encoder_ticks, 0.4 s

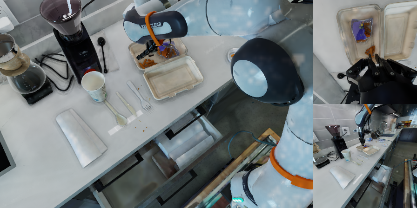R joints -4 23 0 -105 -1 129 -71, 643 -47 90, 1 -2 -100, -93 37 -2, 19. Camera 149 327 836, 34 -29 -89, -63 -77 0
2000,2306,2053,854,2034,3516,1237,19

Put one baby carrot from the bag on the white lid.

1974,2329,2075,889,2040,3493,1217,19
